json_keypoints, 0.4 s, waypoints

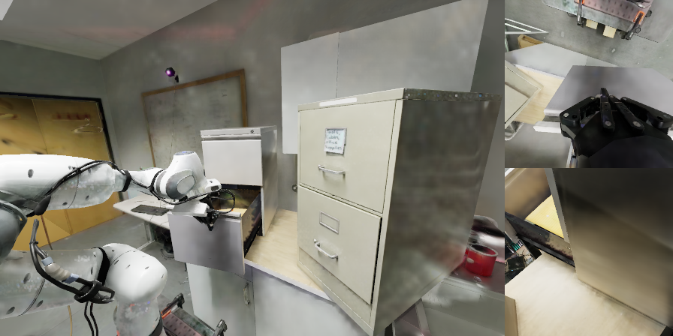R 324 3 286, 25 1 -97, -25 97 -5, 0. Camera -183 -554 706, 82 53 -23, 54 -84 -5
{"arm": {"points": [293.8, 1.1, 402.1, 326.7, -6.8, 286.6, 321.8, 12.6, 285.6]}}

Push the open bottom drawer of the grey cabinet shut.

{"arm": {"points": [292.0, 2.5, 401.3, 327.5, -2.3, 286.3, 322.4, 17.0, 285.7]}}
